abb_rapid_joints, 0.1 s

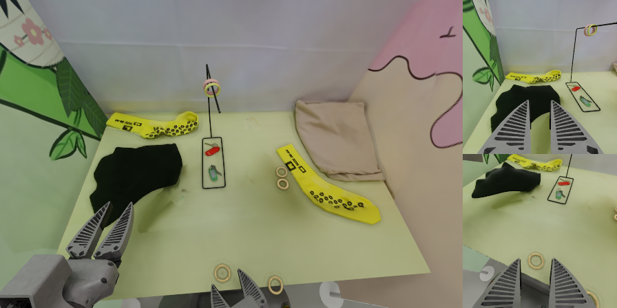R joints -91 -17 -35 -141 7 -60 -23, 269 7 65, 55 24 -80, 40 -91 0, 56. L joints 102 0 -5 -130 -1 13 -7, 420 244 151, 91 -5 -41, -5 -100 0, 37. Base. Head 0 54. Camera 289 33 586, 53 -8 -85, -6 -100 6
T_ROB_R: MoveAbsJ [-90.6,-16.9,-35.1,-141.1,6.8,-59.7,-22.9], vmax, fine, tool0;
T_ROB_R: g_MoveTo 56.2;
T_ROB_L: MoveAbsJ [101.6,-0.1,-5.1,-130.4,-1.1,12.8,-7.0], vmax, fine, tool0;
T_ROB_L: g_MoveTo 37.1;
Set_base [0.0,0.0,0.0];
Set_head [0.0,53.7];

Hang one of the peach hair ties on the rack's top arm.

T_ROB_R: MoveAbsJ [-89.3,-15.8,-35.0,-138.7,7.1,-60.9,-22.4], vmax, fine, tool0;
T_ROB_R: g_MoveTo 57.3;
T_ROB_L: g_MoveTo 37.8;
Set_base [-0.2,-0.2,0.0];
Set_head [0.0,53.6];
